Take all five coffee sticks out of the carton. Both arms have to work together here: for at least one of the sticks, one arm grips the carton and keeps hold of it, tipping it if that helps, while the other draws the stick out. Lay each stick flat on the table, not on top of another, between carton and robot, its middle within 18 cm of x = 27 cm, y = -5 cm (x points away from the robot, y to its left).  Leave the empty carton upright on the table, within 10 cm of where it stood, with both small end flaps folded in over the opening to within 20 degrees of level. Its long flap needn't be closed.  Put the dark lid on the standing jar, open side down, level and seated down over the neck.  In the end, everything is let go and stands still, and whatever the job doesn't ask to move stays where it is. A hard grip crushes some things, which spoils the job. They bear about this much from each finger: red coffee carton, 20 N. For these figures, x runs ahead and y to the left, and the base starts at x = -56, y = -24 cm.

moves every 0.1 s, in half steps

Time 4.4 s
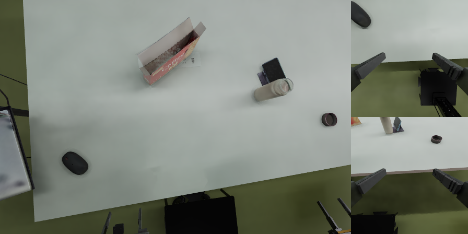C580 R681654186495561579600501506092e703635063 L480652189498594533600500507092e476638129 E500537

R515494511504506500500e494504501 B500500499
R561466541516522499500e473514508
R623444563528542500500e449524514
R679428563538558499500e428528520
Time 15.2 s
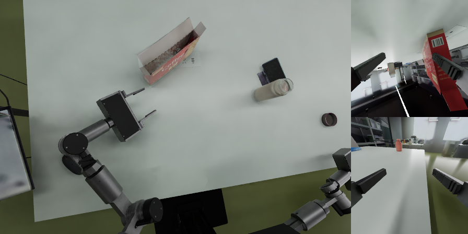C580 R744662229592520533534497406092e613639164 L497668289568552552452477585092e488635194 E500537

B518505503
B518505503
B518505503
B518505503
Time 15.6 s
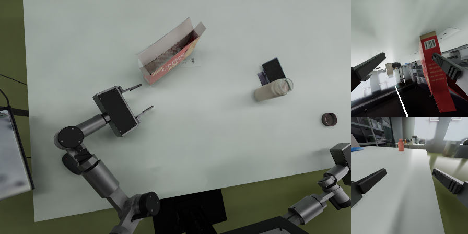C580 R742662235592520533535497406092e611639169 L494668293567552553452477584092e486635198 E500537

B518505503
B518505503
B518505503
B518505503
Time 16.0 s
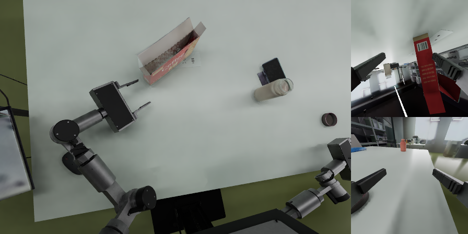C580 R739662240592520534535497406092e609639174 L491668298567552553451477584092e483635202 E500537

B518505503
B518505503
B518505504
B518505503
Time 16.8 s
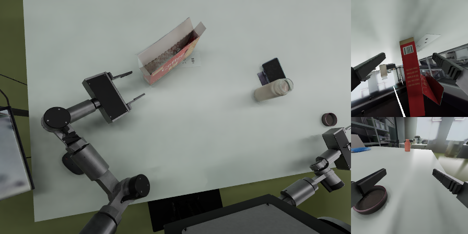C580 R734662252591520535536497407092e604639184 L485668306566552554450477583092e478635211 E500537

B518505503
B518505503
B518505503
B518505503
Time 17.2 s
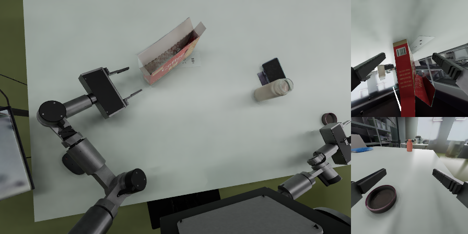C580 R731662258591520536537497407092e602639189 L482668310566552555450477583092e476635215 E500537

B518505503
B518505503
B518506503
B518506503
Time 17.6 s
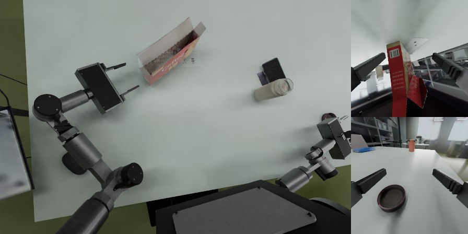C580 R728662263591520536538497407092e600639193 L479668314566552555449477583092e474635219 E500537

B513504502
B508503502
hold
hold
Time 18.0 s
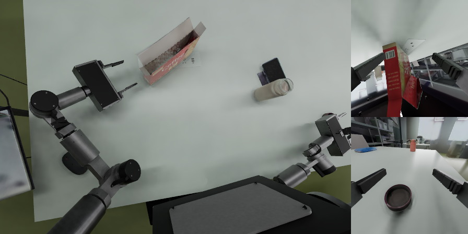C580 R727662266591520537538497408092e598639196 L477668316566552555449477583092e472635221 E500537

hold
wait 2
R488520508502498502500e496498501
R464558523502494509500e483492504
R455566525500492508500e480492506
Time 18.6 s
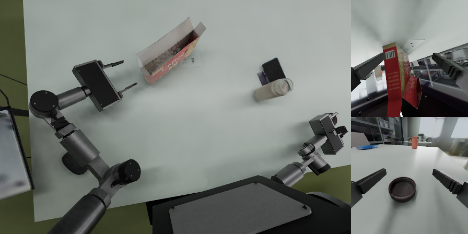C580 R723669268589523539540499408092e596638196 L477668316566552555449477583092e472635221 E500537

R477532513501496504500e489496502
R495506503
hold
hold
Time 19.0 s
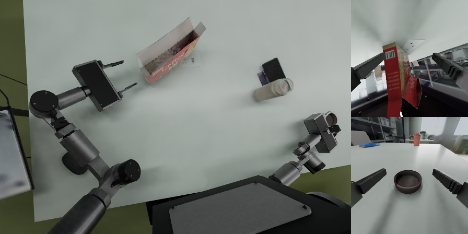C580 R720671269588524540541500409092e595638197 L477668316566552555449477583092e472635221 E500537

hold
R503510503
R509516506
R510518508
R510518508
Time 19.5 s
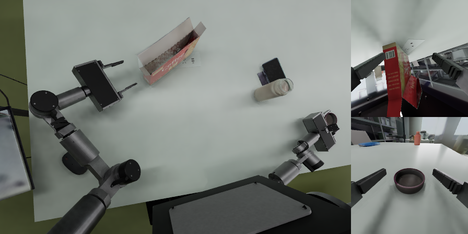C580 R722674271588524540542500409092e597639199 L477668316566552555449477583092e472635221 E500537

R511520507
R511520507
R509518504
R507518504
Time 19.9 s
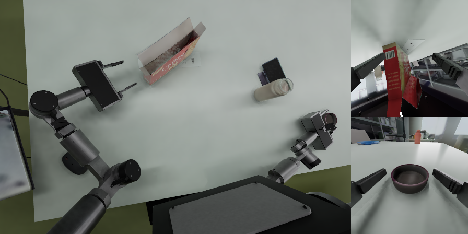C580 R724679272588524540542500409092e598640201 L477668316566552555449477583092e472635221 E500537

R505512503
R504504501500500500462
R502500500500500500462
R500500500500500500473
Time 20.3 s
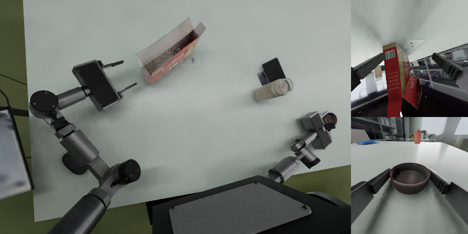C580 R724679273588524540542500409068e599641202 L477668316566552555449477583092e472635221 E500537

R500500500500500500486
R500500500500500500489
R500500500500500500489
R500500500500500500489
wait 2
R500490500
R500478500
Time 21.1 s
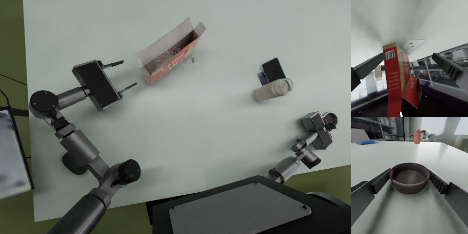C580 R725678272588524540541500409067e599641201 L477668316566552555449477583092e472635221 E500537

R500472500
R500472500
R500474498
R500474498
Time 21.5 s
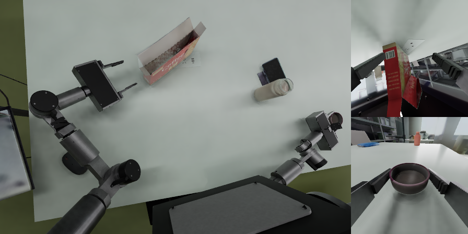C580 R725672272588524540541500409067e599640199 L477668316566552555449477583092e472635221 E500537

R500484500
R500496500
hold
hold
R499498504e502500498
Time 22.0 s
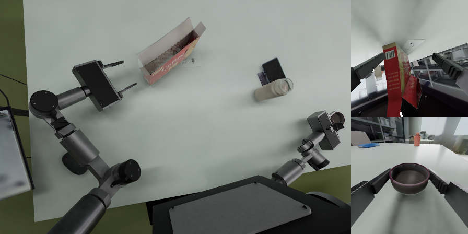C580 R724671272588524540541500409067e600640198 L477668316566552555449477583092e472635221 E500537

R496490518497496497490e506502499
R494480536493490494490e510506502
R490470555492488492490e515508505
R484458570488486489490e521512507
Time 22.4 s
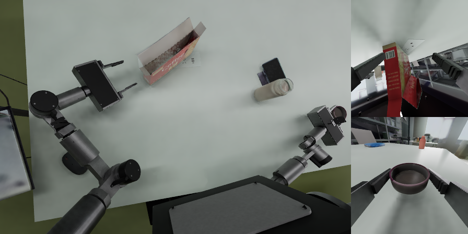C580 R722666281586523545548493412064e603642198 L477668316566552555449477583092e472635221 E500537

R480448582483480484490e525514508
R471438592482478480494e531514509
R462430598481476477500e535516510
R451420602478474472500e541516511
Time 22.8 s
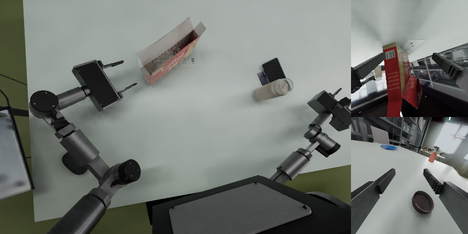C580 R715653301581517557559471425056e609644200 L477668316566552555449477583092e472635221 E500537

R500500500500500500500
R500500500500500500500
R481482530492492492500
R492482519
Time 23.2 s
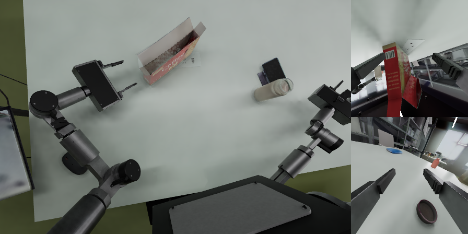C580 R713649306579515559561468427055e611645201 L477668316566551555449477583092e472635221 E500537

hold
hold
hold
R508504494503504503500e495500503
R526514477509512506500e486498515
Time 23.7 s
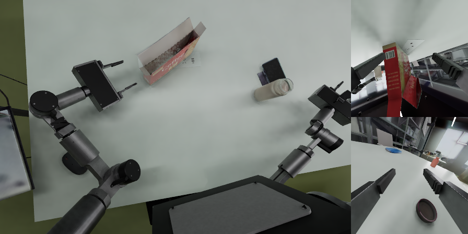C580 R715650304581516557559470425055e610645202 L477668316566551555449477583092e472635221 E500537

R543528456514522511500e473496529
R548542441519528517500e462494541
R544558434521530517500e456490548
R529568435520530519500e456488548
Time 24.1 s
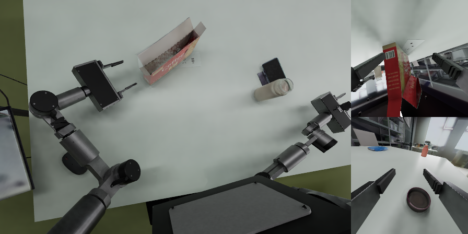C580 R724660291589519542544488411055e603644210 L477668316566551555449477583092e472635221 E500537

R515568442516526518500e462486543
R504560456513518515500e468488534
R497538475508510510500e481492518
R497514493503504503500e492496506
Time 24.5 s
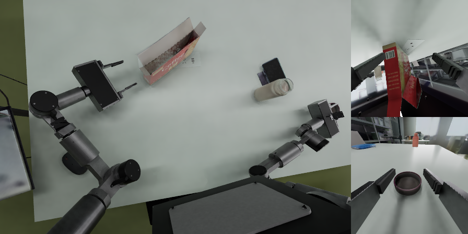C580 R726671282592524532533500406055e597642216 L477668316566551555449477583092e472635221 E500537

hold
hold
hold
hold
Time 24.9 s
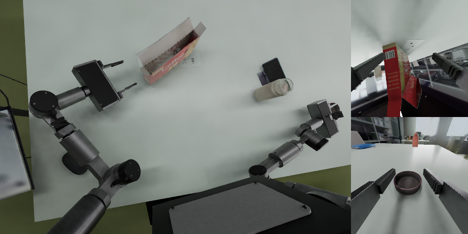C580 R726671283592524532533499406055e597642216 L477668316566551555449477583092e472635221 E500537

R500500500500500500536
R500500500500500500536
R500500500500500500526
R500500500500500500513
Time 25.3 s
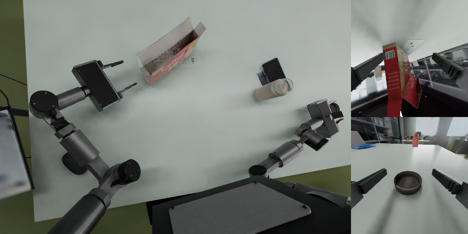C580 R726671283592524532533499406091e597642217 L477668316566551555449477583092e472635221 E500537

hold
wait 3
R503510503
R507520506
R508520508
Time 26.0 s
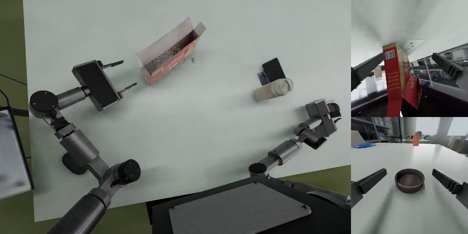C580 R726674284591524533534500406091e597642219 L477668316566551555449477583092e472635221 E500537

R510522508
R511522507
R509522506
R505512503
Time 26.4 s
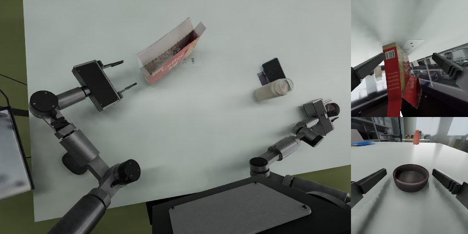C580 R728678285591524533534500406091e598642224 L477668316566551555449477583092e472635221 E500537

R505510503
R507516504
R505514503
R502506500502500500463
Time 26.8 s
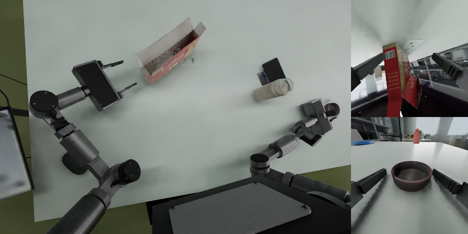C580 R729680286592524533534500406086e598642227 L477668316566551555449477583092e472635221 E500537

R500502500500500500463
R500500500500500500474
R500498500500500500487
R500500500500500500489
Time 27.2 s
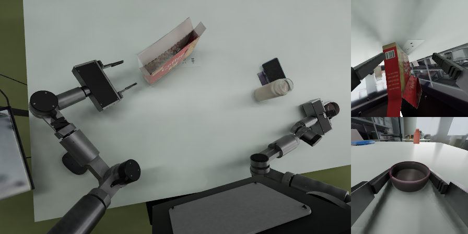C580 R729680286592523533534500406067e598642227 L477668316566551555449477583092e472635221 E500537

R500502500500500500489
R500500500500500500489
hold
hold
R500492500
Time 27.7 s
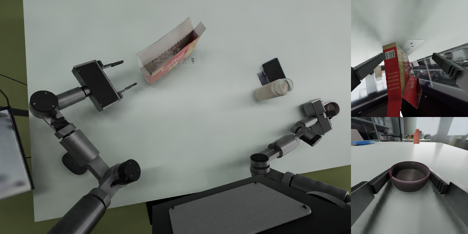C580 R729680286592524533534500406067e598642226 L477668316566551555449477583092e472635221 E500537

R500482500
R500480498
R500478498
R500478500
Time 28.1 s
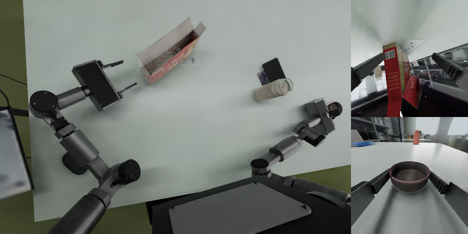C580 R729676285592524532533500406067e600643221 L477668316566551555449477583092e472635221 E500537

R500478500
R500478500
R500478500
R502488500
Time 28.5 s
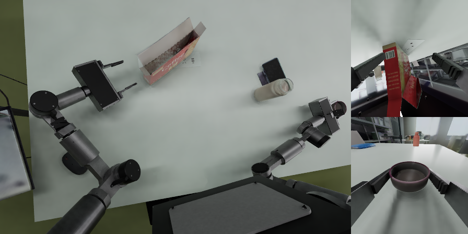C580 R729672285592524532533500406067e601644218 L477668316566551555449477583092e472635221 E500537

hold
hold
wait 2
R500498502e502500498
R498492508496498499490e502502498
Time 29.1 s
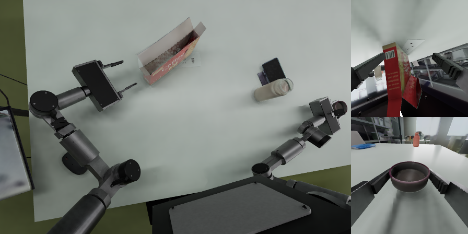C580 R729671286591524533534499406067e602644218 L477668316566551555449477583092e472635221 E500537

R496484518493496496490e504502499
R494476527491494494490e508504500
R492468535488492491490e510504502
R490460543484490488490e512506503
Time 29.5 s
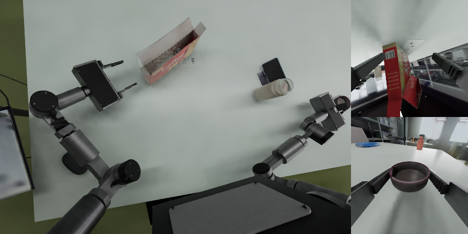C580 R728666292591522535538489408067e603645218 L477668316566551555449477583092e472635221 E500537

R487452548482488488490e516506502
R482448551479488485490e516506502
R475442558477486483490e518508502
R470436561474484480490e520508502
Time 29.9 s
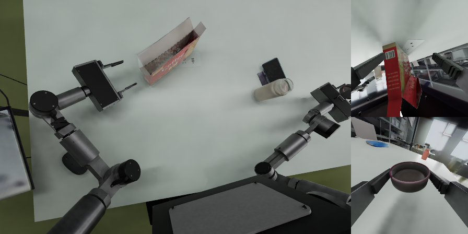C580 R723654304589518541545469416067e607646218 L477668316566551555449477583092e472635221 E500537

R466434560472484479490e522508503
R458430558470484477490e526508502
R450428558469482475490e527508500
R444428557467482472490e529508500
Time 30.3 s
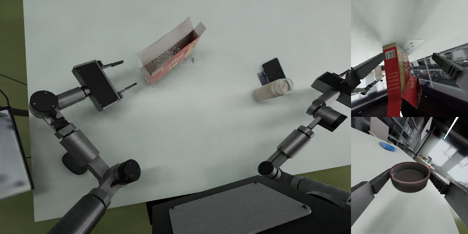C580 R713640317586513550547442433067e612648219 L477668316566551555449477583092e472635221 E500537

R439428552466482470490e531508501
R432430546464482467490e533508501
R425438541465484465490e533508499
R418440537461482463490e537508500
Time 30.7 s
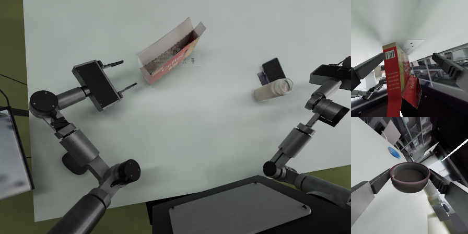C580 R698625327581506558536416460067e619649219 L477668316566551555449477583092e472635221 E500537

R415446530461482463490e537508500
R411452523462482461490e537506500
R411460515460484458490e541506499
R412468507460484458490e541504501
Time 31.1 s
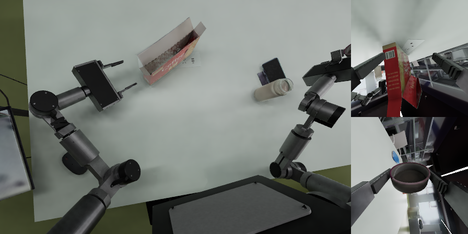C580 R679616331574502567511401492067e627651219 L477668316566551555449477583092e472635221 E500537

R414476499463486457490e541504499
R413484495461486456490e543502499
R414492489461484456490e541502499
R422498482463486455490e542500497
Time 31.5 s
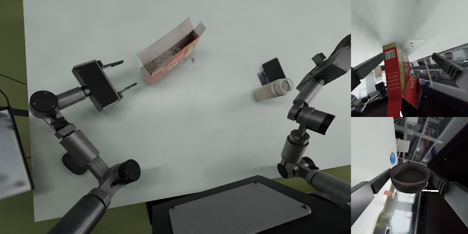C580 R660613329566500575476405521067e636651219 L477668316566551555449477583092e472635221 E500537

R425506477463486455490e544500498
R432512472465486455490e544498498
R440518468465488455490e542496497
R446522465465488455490e539496501
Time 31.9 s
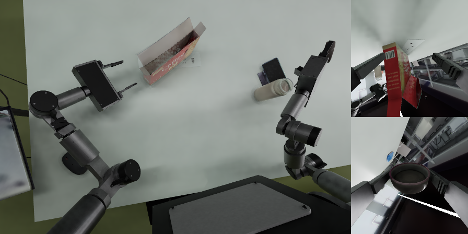C580 R646616323558501582444428540067e645651218 L477668316566551555449477583092e472635221 E500537

R455524463468490458490e537494500
R459528462470490458490e537494500
R467528464472490461490e533494499
R471528463471490463490e531494501
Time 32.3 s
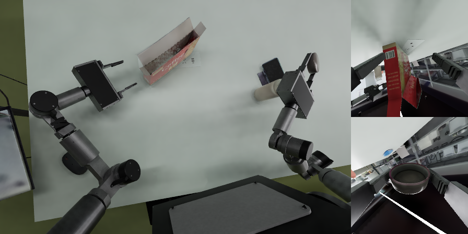C580 R638622315552503586422460548067e652649218 L477668316566551555449477583092e472635221 E500537

R477528464475492466490e529494500
R483526465478492468490e527494500
R489524469479494473490e524494501
R492520474483496478490e518494502
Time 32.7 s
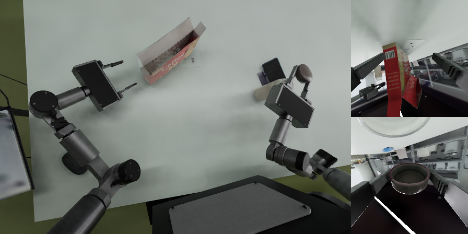C580 R634628308548506588413487548067e658648218 L477668316566551555449477583092e472635221 E500537

R495518476486496480490e516494500
R496514481489496483490e517494498
R499510487492496488490e513496499
R500506492495498495490e508498500
